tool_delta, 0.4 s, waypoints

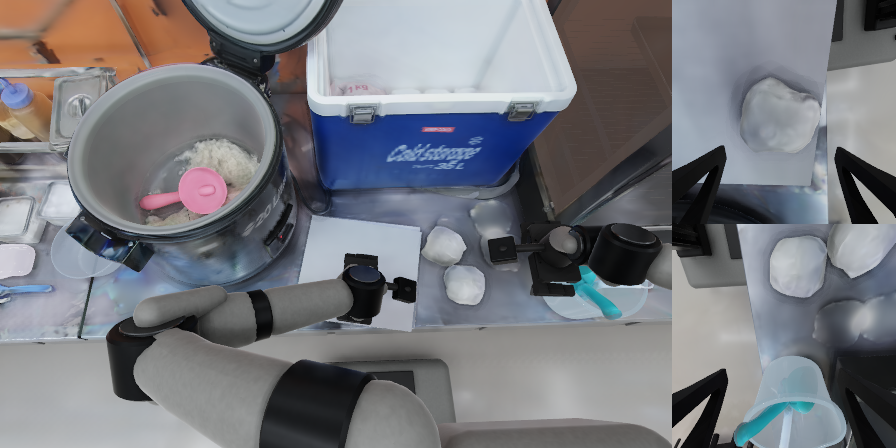R 375 704 215, 2 100 -4, 2 4 100, 89. L 49 814 191, -1 100 0, -14 0 -99, 89. Camera 900, 1 92 40, 100 -1 0

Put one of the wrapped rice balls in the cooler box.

L501501502499500500500
